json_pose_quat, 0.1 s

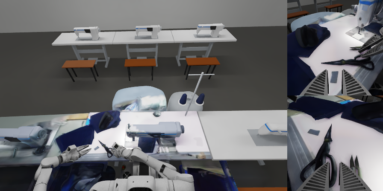R 374 300 24, 39 59 -70, 83 -55 0, 23. L 352 503 116, 57 -51 -64, -67 -74 0, 33. Camera -70 -28 1319, 66 2 -75, 0 -100 -2
{"right": {"position": [0.374, 0.300, 0.024], "rotation": [0.182, -0.814, -0.436, -0.338], "gripper": 0.023}, "left": {"position": [0.352, 0.503, 0.116], "rotation": [0.151, 0.846, -0.324, 0.395], "gripper": 0.033}}

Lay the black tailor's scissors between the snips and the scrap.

{"right": {"position": [0.374, 0.297, 0.043], "gripper": 0.026}, "left": {"rotation": [0.151, 0.847, -0.325, 0.394], "gripper": 0.035}}
